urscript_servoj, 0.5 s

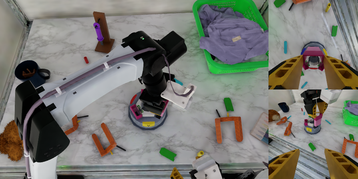R joints 123 72 46 -78 59 105, 46 -105 155, 79 34 -50, 40 -91 1, 59. L joints -51 118 110 -74 15 66, 231 -57 138, -13 -27 -95, -88 48 -2, 45. Camera -4 8 696, 45 4 -89, -1 -100 -5
servoj([2.1529, 1.2547, 0.8028, -1.3556, 1.0274, 1.8263]) # right
rq_move(93) # right
servoj([-0.8871, 2.0549, 1.9203, -1.2900, 0.2623, 1.1472]) # left
rq_move(131) # left

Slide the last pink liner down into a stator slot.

servoj([-0.8778, 2.0350, 1.8319, -1.2326, 0.2613, 1.1589]) # left
rq_move(255) # left
